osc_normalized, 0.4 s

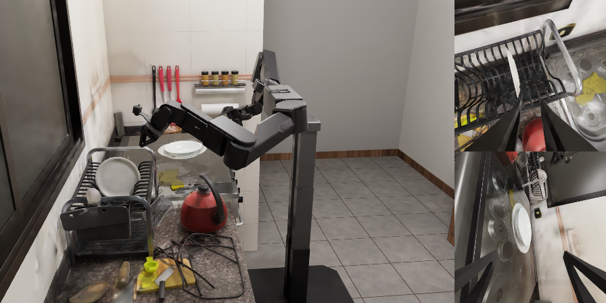R 316 -389 187, 75 64 -17, 29 -9 95, 99. L 677 254 315, 58 -22 -78, -31 -95 3, 29. Base. Camera 528 1860 858, -9 -93 -34, -100 10 0

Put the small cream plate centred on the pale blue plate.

[0.000, 0.000, 0.000, 0.000, 0.000, 0.000, -1.00, 0.084, 0.159, -0.053, -0.045, 0.047, 0.135, 0.41, 0.000, 0.000, 0.000]
